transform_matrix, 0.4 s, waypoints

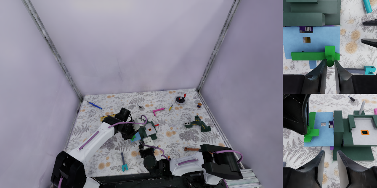R 218 35 127, 95 27 -13, 28 -96 1, 24. L 265 99 130, 13 -50 -86, -97 -26 0, 14. Camera -95 53 879, 70 -5 -72, -9 -100 -2
right matrix: 0.122 0.277 0.953 0.218 0.044 -0.961 0.273 0.035 0.992 0.008 -0.129 0.127; gripper: 0.024
left matrix: 0.224 -0.966 0.132 0.265 -0.826 -0.260 -0.501 0.099 0.518 0.003 -0.856 0.130; gripper: 0.014

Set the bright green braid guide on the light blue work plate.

right matrix: 0.126 0.274 0.953 0.218 0.042 -0.962 0.271 0.035 0.991 0.006 -0.132 0.128
left matrix: 0.224 -0.965 0.133 0.268 -0.829 -0.261 -0.495 0.101 0.513 0.001 -0.859 0.129; gripper: 0.000
